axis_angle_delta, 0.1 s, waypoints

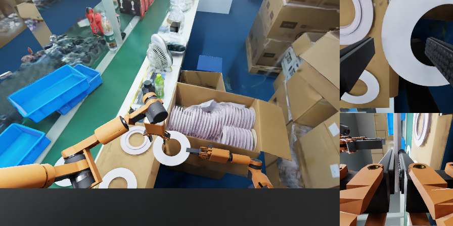R 392 -102 138, 20 98 -4, -1 -4 -100, 4. L 428 58 174, 0 -3 -100, -21 -98 3, 63. Base. Camera 59 0 924, 59 0 -81, 0 -100 0

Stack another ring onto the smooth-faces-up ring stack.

right position: 0.1 0.0 0.1; rotation: -0.74 0.51 0.44 0.4; gripper: 0.0
left position: 0.0 0.2 -2.8; rotation: 0.88 0.23 0.41 1.3; gripper: 6.4
base: 0.0 0.0 0.0
